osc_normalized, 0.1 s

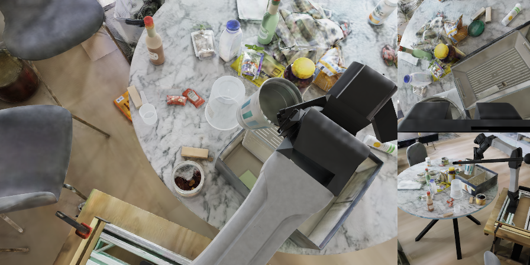R 393 -83 272, 61 -8 -79, -63 -65 -42, 5. Camera 143 -5 749, 32 14 -94, 39 -92 0

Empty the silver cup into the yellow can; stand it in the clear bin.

[0.044, -0.034, -0.010, -0.051, -0.002, 0.025, 1.00]
